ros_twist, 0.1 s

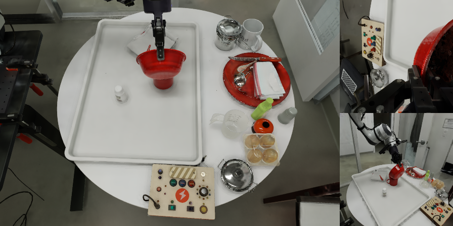R 643 15 228, 0 -64 -77, 0 77 -64, 7. Camera 643 -440 741, 2 45 -89, 100 -7 -1

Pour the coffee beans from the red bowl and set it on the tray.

twist: {linear: {x: 0.004, y: 0.043, z: 0.004}, angular: {x: -0.29, y: 0.00, z: 0.00}}
gripper: {position: 0.000}
